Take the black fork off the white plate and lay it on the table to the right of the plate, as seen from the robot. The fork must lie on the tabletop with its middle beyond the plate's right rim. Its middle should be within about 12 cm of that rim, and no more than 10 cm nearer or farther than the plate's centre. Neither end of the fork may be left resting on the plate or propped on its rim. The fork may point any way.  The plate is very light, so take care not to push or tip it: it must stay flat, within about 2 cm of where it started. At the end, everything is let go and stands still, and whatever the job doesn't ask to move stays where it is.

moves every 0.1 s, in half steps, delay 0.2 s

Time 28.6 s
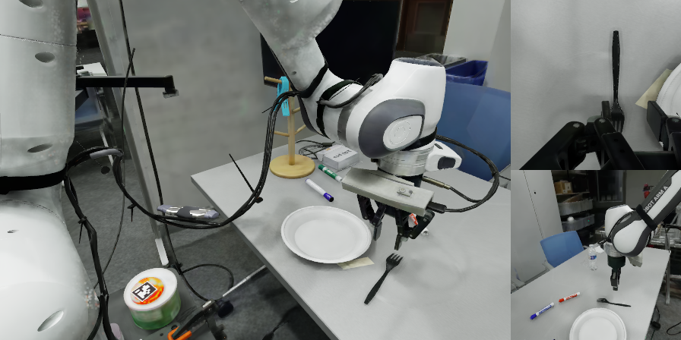C529 R559616378500600500425500566041e476480332

hold
hold
hold
hold
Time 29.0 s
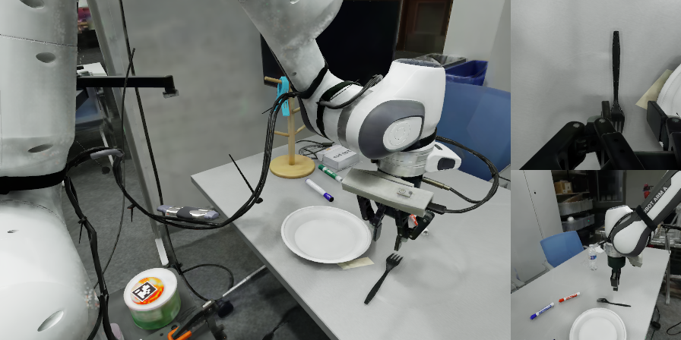C529 R559617378500600500425500566041e476481332

hold
hold
hold
hold
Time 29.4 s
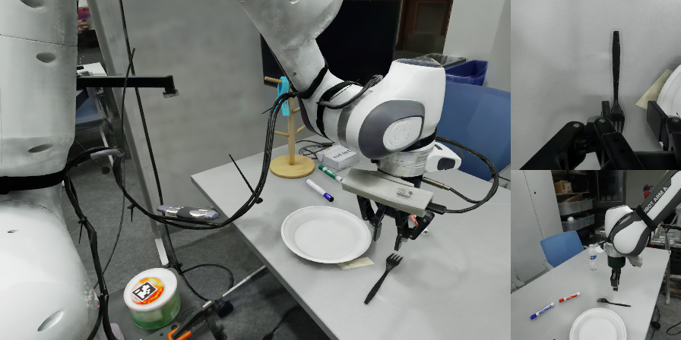C529 R559617378500600500425500566041e476481332

done
